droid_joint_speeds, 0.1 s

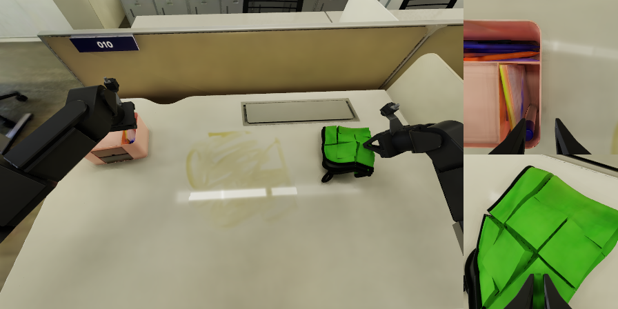R joints -6 39 -6 -85 -43 29 68, 523 -409 109, 44 19 -88, 37 -93 -2, 9. L joints 28 -44 -37 95 48 40 -76, 572 350 140, 33 7 -94, 20 -98 0, 25. Torso joints 0. Base. Camera 217 24 581, 50 0 -87, 0 -100 0

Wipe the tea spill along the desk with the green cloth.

[0.04, 0.09, -0.27, -0.55, -0.22, -0.26, 0.25, 1.00, 0.00, 0.00, 0.00, 0.00, 0.00, 0.00, 0.00, 0.74, 0.000, 0.000, 0.000, 0.00]
